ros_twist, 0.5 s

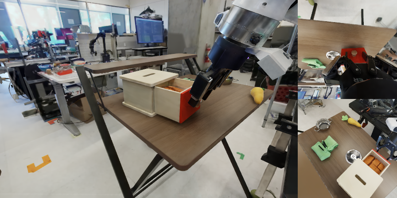R 531 209 68, 41 1 -91, -3 100 -1, 61. Camera 352 557 229, 68 -62 -39, -68 -73 -3

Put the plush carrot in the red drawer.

twist: {linear: {x: -0.032, y: -0.116, z: 0.014}, angular: {x: 0.03, y: 0.16, z: -0.51}}
gripper: {position: 0.060}
